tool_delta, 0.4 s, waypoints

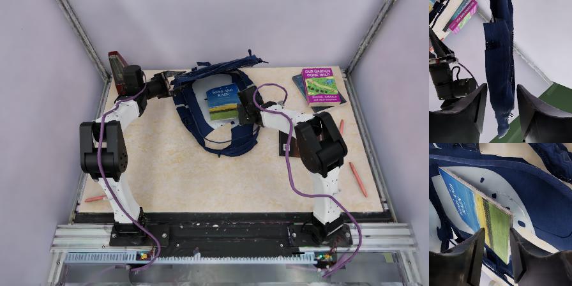R 79 894 627, -1 79 62, 10 62 -78, 32. L -137 721 661, 76 27 60, -26 -71 65, 40. Camera 956, -3 88 48, 100 3 0

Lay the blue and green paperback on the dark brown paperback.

R504467488512496503501 L499499500500499501475
